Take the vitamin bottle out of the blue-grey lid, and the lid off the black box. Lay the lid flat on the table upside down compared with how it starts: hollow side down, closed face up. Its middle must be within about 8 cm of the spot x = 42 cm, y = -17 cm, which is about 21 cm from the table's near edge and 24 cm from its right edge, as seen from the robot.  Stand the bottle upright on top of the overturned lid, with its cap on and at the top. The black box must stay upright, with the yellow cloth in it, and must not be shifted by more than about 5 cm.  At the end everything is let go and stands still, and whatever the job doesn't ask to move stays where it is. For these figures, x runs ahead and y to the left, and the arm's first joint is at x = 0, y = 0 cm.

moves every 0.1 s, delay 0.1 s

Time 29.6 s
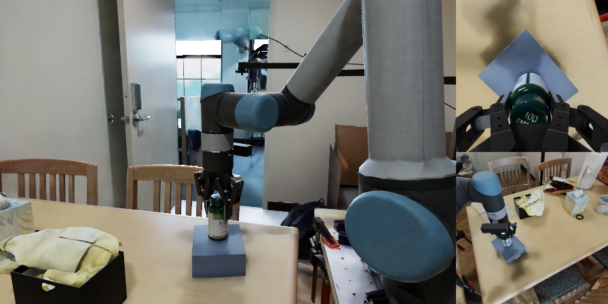C513 R496585429501600500579499439047

R500500500
hold
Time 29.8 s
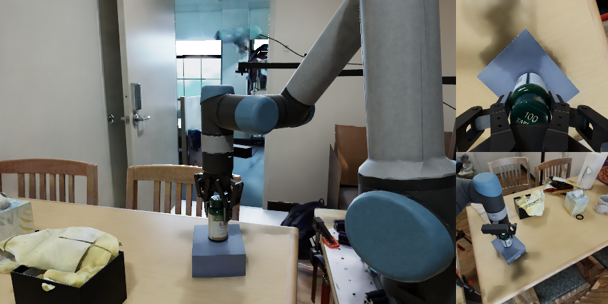C513 R496585429501600500579499439047

hold
R500499501500500500538
R500499500500500500538
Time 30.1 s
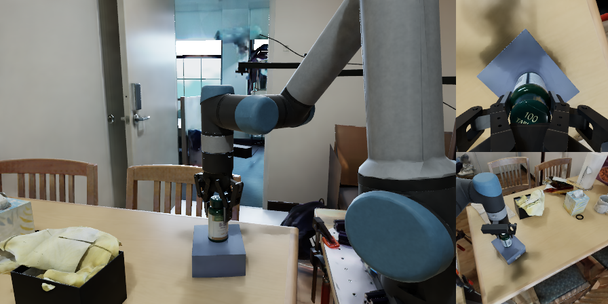C513 R496585428501600500579499439047

R500493500500500500538
R500487501500500500530
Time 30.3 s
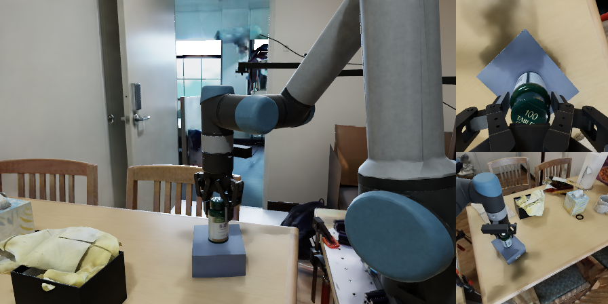C513 R497585428501600500579499439061

R500469501500500500517
R499456501
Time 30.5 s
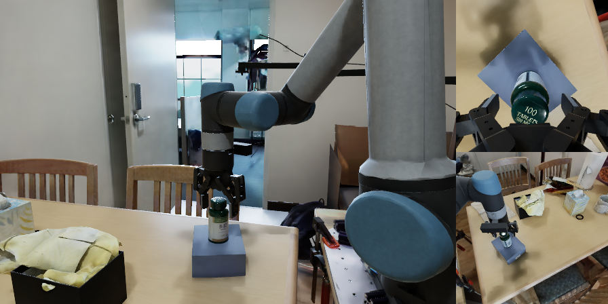C513 R497582428501600499579499439083

R499445501
R499445501
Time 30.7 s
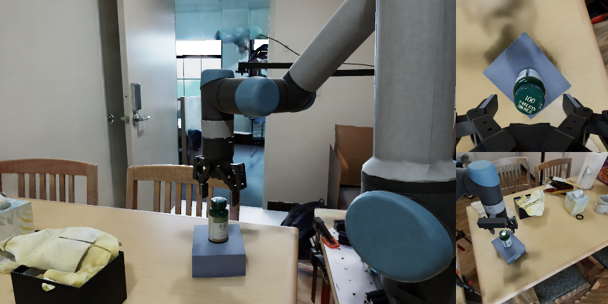C513 R497572428501600499579498439084

R499457501
R499470502
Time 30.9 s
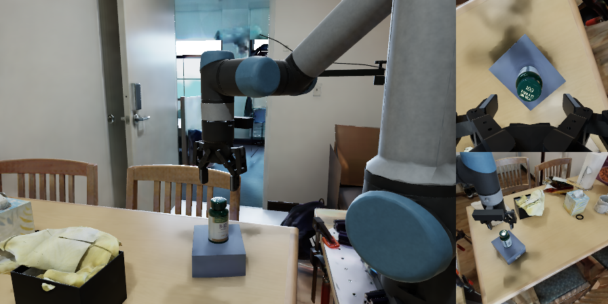C513 R497565428501600499579498439084

R499487501
R499493501
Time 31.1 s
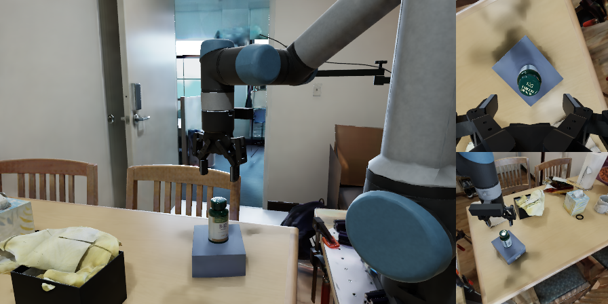C513 R497561428501600499579498439084

R499497501
R499497501
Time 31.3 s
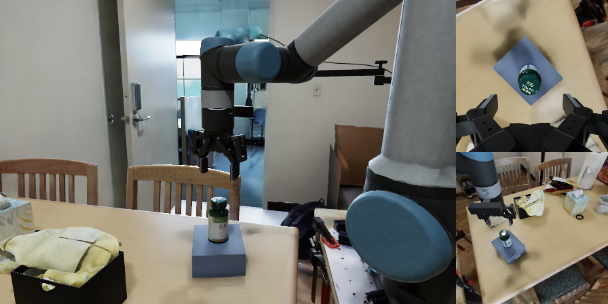C513 R497560428501600499579499439084

R499498501
hold
hold
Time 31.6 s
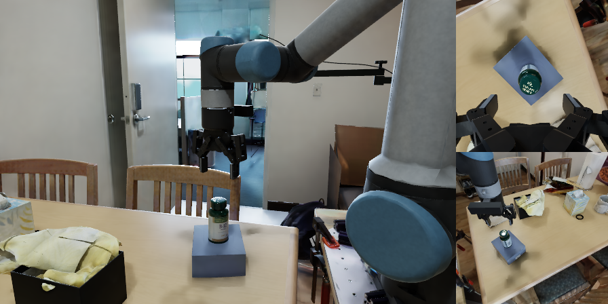C513 R497560428501600499579499439084

hold
hold
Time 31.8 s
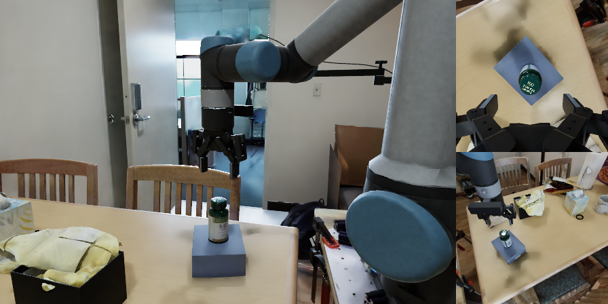C513 R497560428501600499579499439084

hold
hold
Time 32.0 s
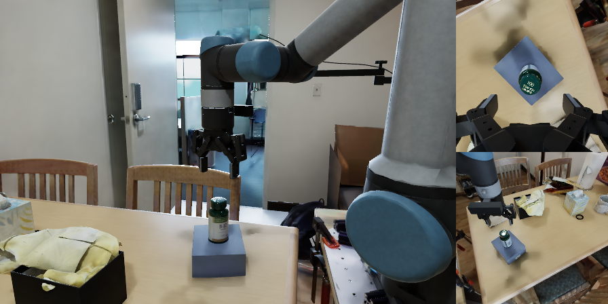C513 R497560428501600499579499439084

hold
hold
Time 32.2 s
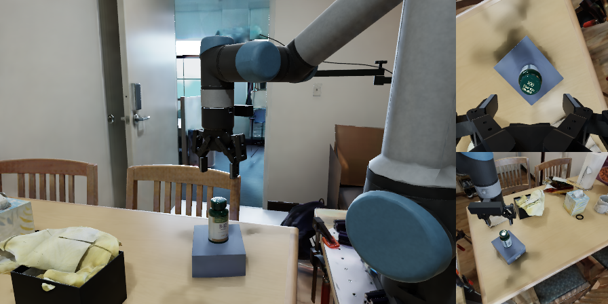C513 R497560428501600499579499439084

hold
hold
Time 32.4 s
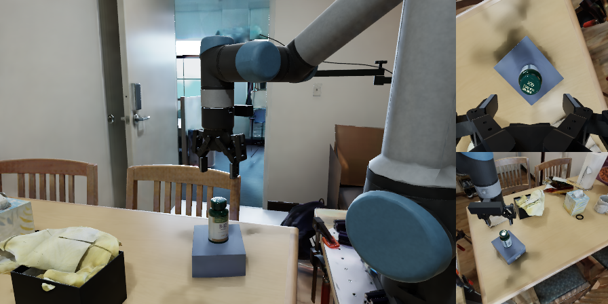C513 R497560428501600499579499439084

hold
hold
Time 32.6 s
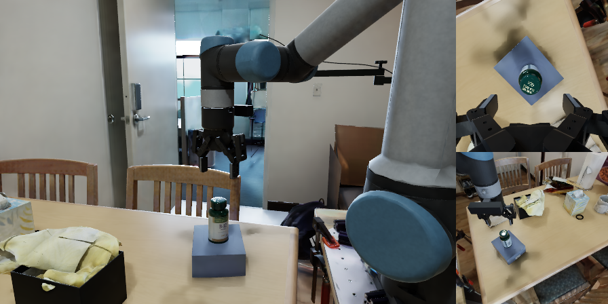C513 R497560428501600499579499439084

done
